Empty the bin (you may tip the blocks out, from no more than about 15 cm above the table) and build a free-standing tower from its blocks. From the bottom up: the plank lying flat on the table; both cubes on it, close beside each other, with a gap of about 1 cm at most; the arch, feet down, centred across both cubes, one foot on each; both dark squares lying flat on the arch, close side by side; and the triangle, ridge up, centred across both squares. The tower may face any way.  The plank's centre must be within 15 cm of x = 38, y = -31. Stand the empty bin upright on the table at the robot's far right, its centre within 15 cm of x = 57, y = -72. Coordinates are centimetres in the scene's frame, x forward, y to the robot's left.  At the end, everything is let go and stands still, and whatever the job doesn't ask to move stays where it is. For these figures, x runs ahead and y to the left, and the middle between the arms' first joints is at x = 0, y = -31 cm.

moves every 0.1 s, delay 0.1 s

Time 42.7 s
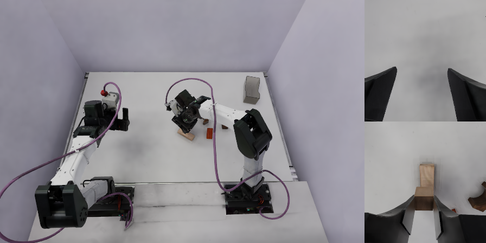C559 R510720370469593518555502584030 L434698372518561577598495480091

R492507511503501501490
R496507513503502501490
R498509512503502501490
R499510511
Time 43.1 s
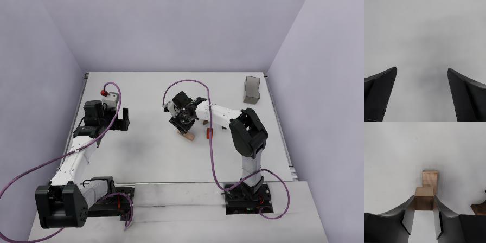C559 R507722370469593518554502584030 L434698372518561577598495480091

R501511511
R502513509
R504513507
R503511505
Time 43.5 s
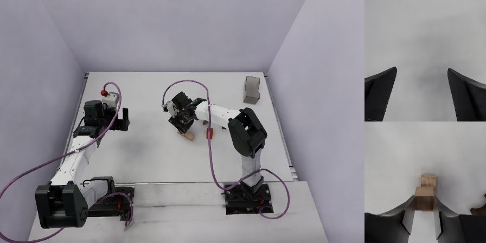C559 R506724372467593519554502584030 L434698372518561577598495480091

R503508505
R503506505
R504506505
R504507505
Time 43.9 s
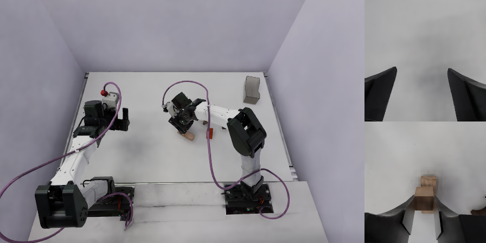C559 R506724372467592519554502584030 L434698372518561577598495480091

R504506504
R503505504
R502502503
R501499502
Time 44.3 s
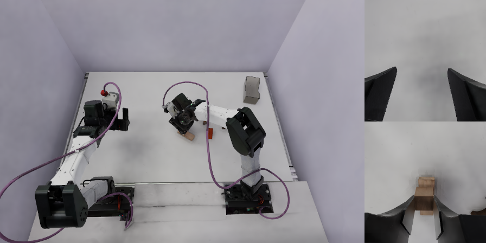C559 R507726373468593520555501584030 L434698372518561577598495480091

hold
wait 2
R500499500500499500537
R500498500500499500537
R500497500500499500534
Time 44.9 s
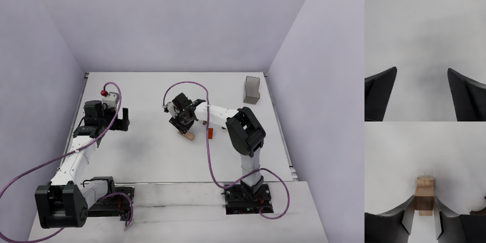C559 R507726373468593520555501584047 L434698372518561577598495480091

R500497500
R502483495498499499500
R505469491496499497500
R510457500498499499500
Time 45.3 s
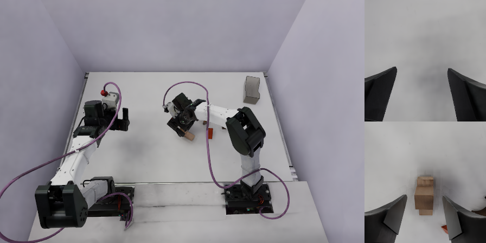C559 R508726372469593519555501583066 L434698372518561577598495480091

R513448510503500503500
R525455513505502504500
R535463513506505505500
R538472510506507505500
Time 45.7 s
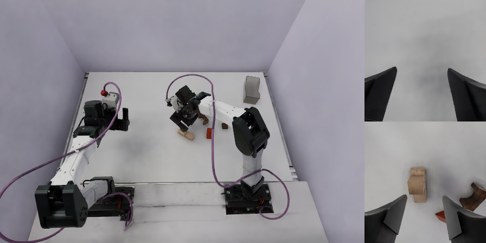C559 R513717376470593522558500582066 L434698372518561577598495480091

R540483505504507504500
R538488506504508505500
R536489509506508505500
R535489511507508506500
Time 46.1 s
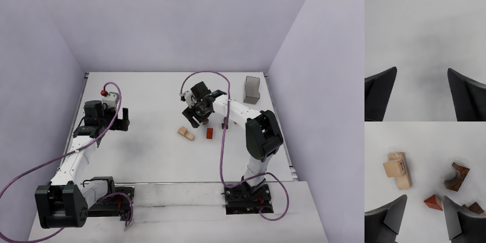C559 R527714379472592527567499574066 L434698372518561577598495480091

R534488513508508507500
R533488514508507507500
R533490514508507507500
R533491514508507506500
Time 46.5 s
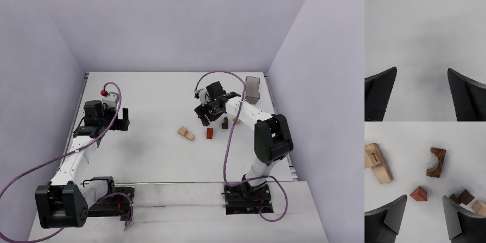C559 R541714382473590534576498565066 L434698372518561577598495480091

R533492513508507506500
R533492514508507506500
R533493514509507506500
R533493515509507506500
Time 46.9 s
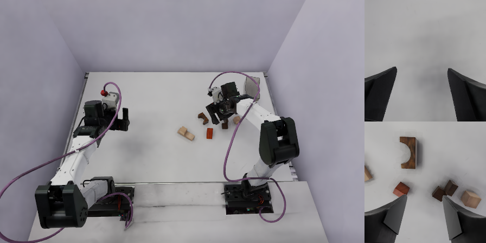C559 R554715385475588540583498556066 L434698372518561577598495480091

R533494515510507505500
R532494517510507505500
R533494517510507505500
R533495518510507505500
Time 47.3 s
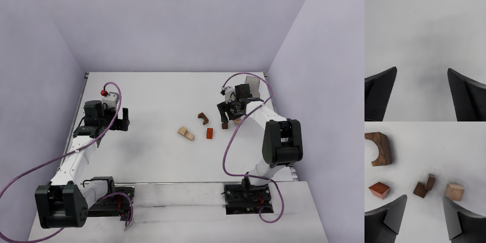C559 R567718388478586547589499545066 L434698372518561577598495480091

R534497519511508504500
R531504515509507504500
R526509512506506503500
R518510509504504503500
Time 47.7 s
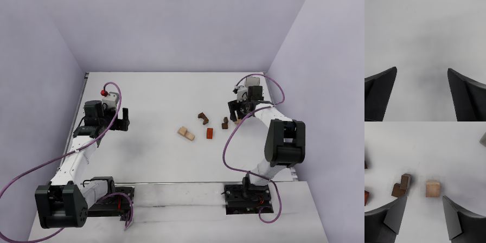C559 R580719392482582555594499533066 L434698372518561577598495480091

R507514507503501502500
R498516505502499502500
R493516505502498502500
R492513506502498502500
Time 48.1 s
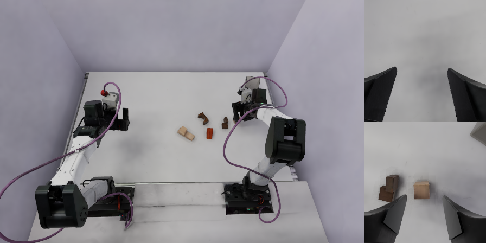C559 R584724393484581556596499529066 L434698372518561577598495480091

R493510506502498502500
R493508505502498502500
R493508505502498502500
R492509503501498502500
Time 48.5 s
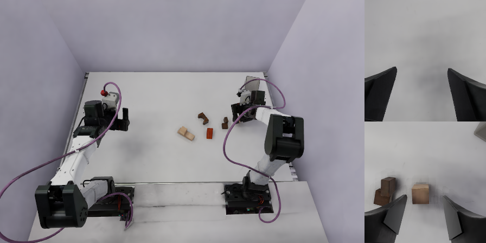C559 R584727393484581556596499529066 L434698372518561577598495480091

R492509503501498502500
R492506503501498502500
R492503503501498502500
R492501503501498502500
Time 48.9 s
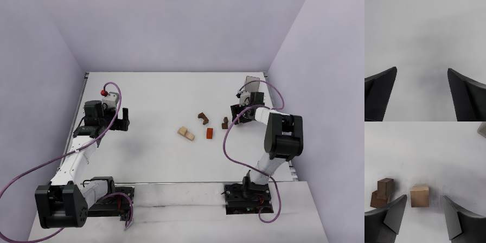C559 R584729394484581556596499529066 L434698372518561577598495480091

R492501502501498502500
R492501502501498502500
R492501502501498502500
R492501501
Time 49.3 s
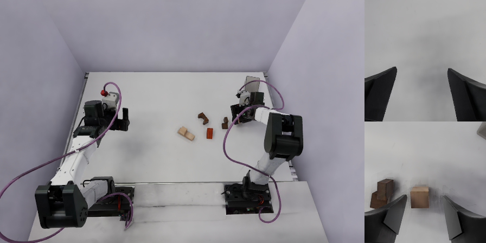C559 R584729394484581556596499529066 L434698372518561577598495480091

R494501501
R496501500
hold
hold
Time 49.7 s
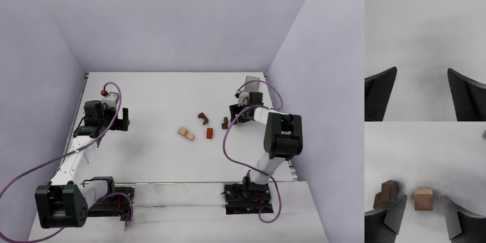C559 R582730394482580557595500531066 L434698372518561577598495480091

hold
hold
R501500500500500500460
R501499500500500500460
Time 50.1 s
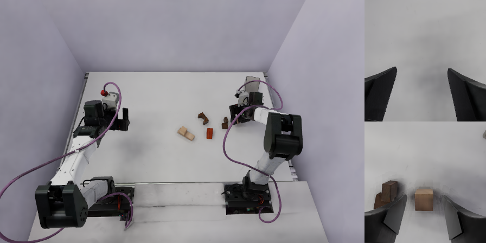C559 R582730394481580557595500531060 L434698372518561577598495480091

R501499500500500500460
R501500500500500500470
R501500500500500500471
R501500500500500500471
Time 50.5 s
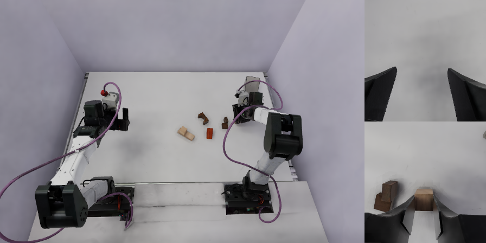C559 R582730394481580557595500531030 L434698372518561577598495480091

R498486492496498501490
R496472484493497501490
R488458484495493501490
R481444488500490499490
R472445491504487499490
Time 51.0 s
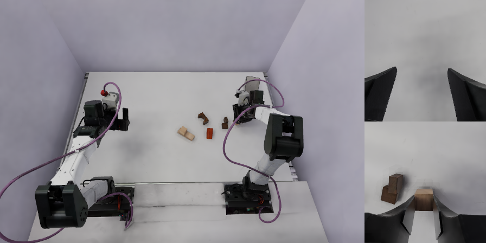C559 R581726391479583551595504532030 L434698372518561577598495480091

R465453489504486498490
R462467484502487499490
R462474482501488498490
R463477483502489498490
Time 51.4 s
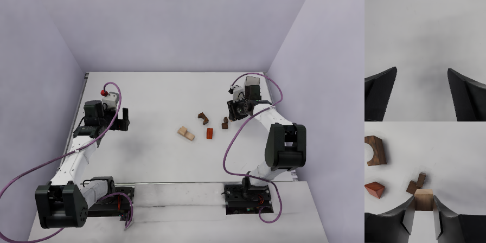C559 R570714388472581551589502545030 L434698372518561577598495480091

R463478483503489499490
R464481483503490499490
R465485482502491499490
R464490480501492498490
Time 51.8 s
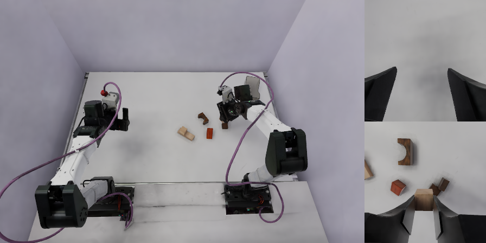C559 R556710384465580548582501557030 L434698372518561577598495480091

R464493479501493498490
R465495479501493498490
R465495481502493499490
R465495484503493499490
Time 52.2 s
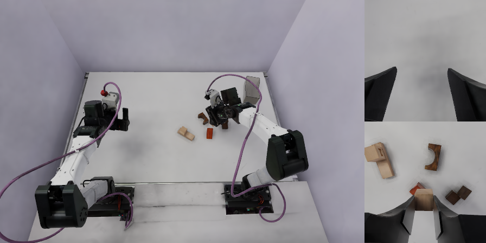C559 R543709377460581543574501567030 L434698372518561577598495480091

R464496486504493500490
R462498489504493501490
R461501491505493501490
R462507492503493501490
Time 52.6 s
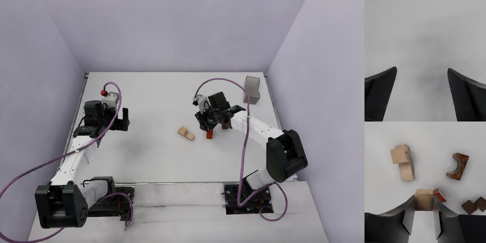C559 R530710371454580539566501575030 L434698372518561577598495480091

R465513492502493500490
R477513495501496499490
R484514499502497499490
R488513503502498500490
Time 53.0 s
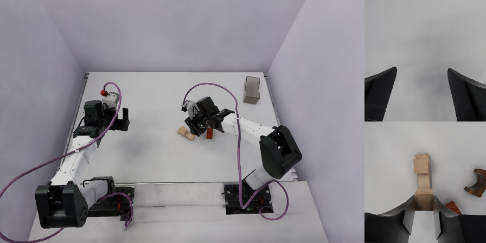C559 R519714367450580533558502581030 L434698372518561577598495480091

R488514504503498500490
R489513504502497500490
R492509504503498500490
R495505506503499500490
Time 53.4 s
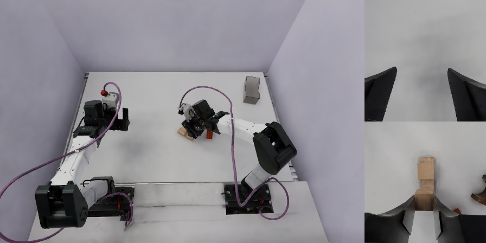C559 R516719366450581531556503583030 L434698372518561577598495480091

R497505507
R498506507
R499508506
R500508506502500499490
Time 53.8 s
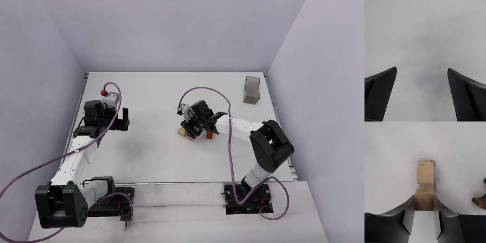C559 R515721367450580532556502583030 L434698372518561577598495480091

R500506506
R500503506
R501501506
R501499505
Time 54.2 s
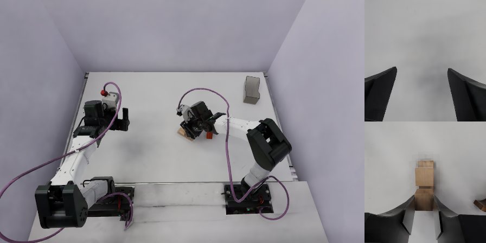C559 R515723368450581532556502583030 L434698372518561577598495480091

R501499505
R502500504
R502500504
R502500504
R502500503
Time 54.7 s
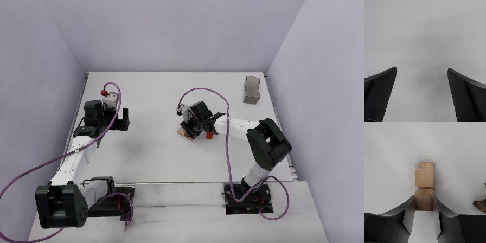C559 R515723368449580532556502583030 L434698372518561577598495480091

R502500502
hold
hold
hold
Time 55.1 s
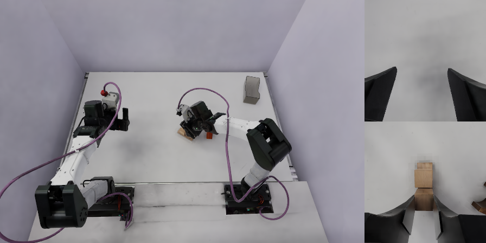C559 R515723368449580533555501583030 L434698372518561577598495480091

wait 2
R499501500500499500490
R498502501
R497505502
R496507502
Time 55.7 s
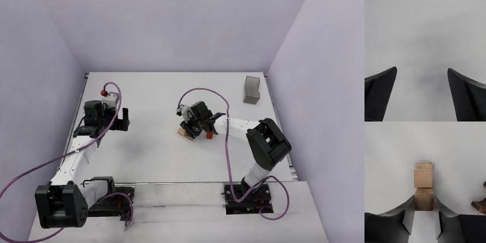C559 R515724369450580533555501584030 L434698372518561577598495480091

R496506503
R497503502
R498500502
R499499501
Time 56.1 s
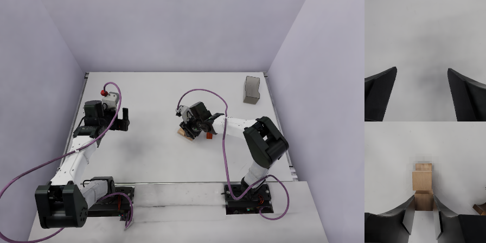C559 R514726369450580532555501584030 L434698372518561577598495480091

hold
hold
R499499500500499500537
R499499500500499500537
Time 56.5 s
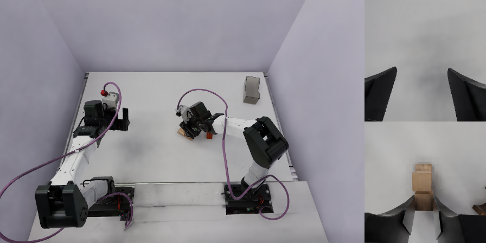C559 R514726369450580533555500584030 L434698372518561577598495480091

R500498500500500500535
R500497500
R505488496497502497500
R510479491493504494500
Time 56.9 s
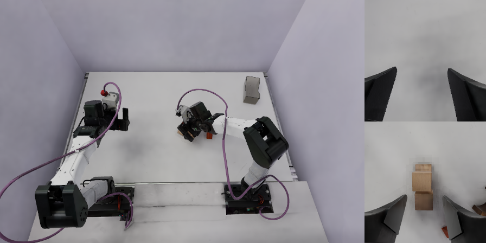C559 R514726369450580532555500584065 L434698372518561577598495480091

R510473492489510495500
R507467497487516498500
R508469500485522500500
R510473500483525500500
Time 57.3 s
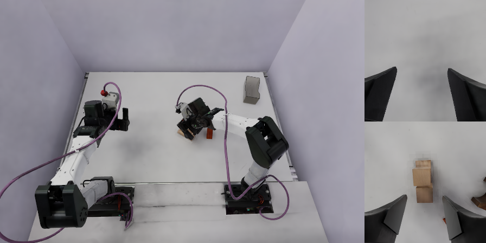C559 R515721369455585529560505580066 L434698372518561577598495480091

R514479502482527500500
R516484503481528499500
R517491503479528499500
R517495503479527498500
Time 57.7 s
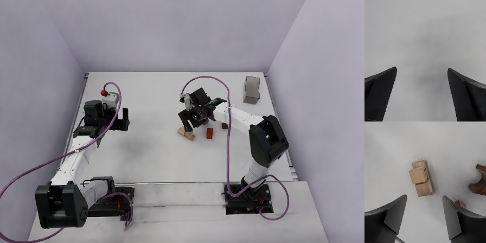C559 R517713372460587528576515563066 L434698372518561577598495480091

R517495503479527498524
R516494503479527499524
R515494503479527499517
R515495503479527499500
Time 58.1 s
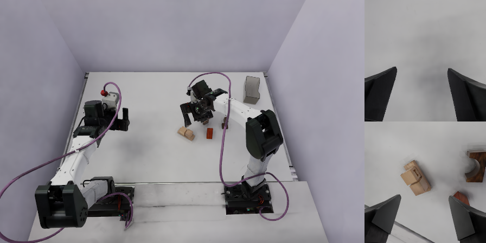C559 R521712377467592523589522540089 L434698372518561577598495480091

R515496502479527499500
R515497501479526500500
R514497501479527500500
R513497501479527500500
